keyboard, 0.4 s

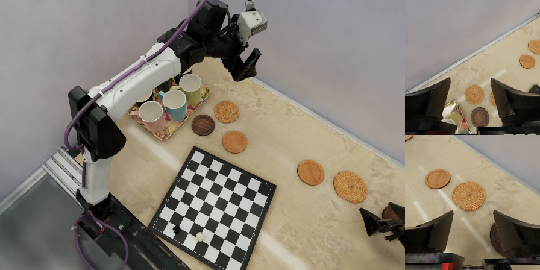R 525 694 75, -15 30 94, 99 -3 17, 88. L 129 493 468, 85 42 30, 32 3 -95, 88. Camera 762, -1 91 42, 100 1 0

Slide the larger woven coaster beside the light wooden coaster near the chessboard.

R> a1 f15 w4
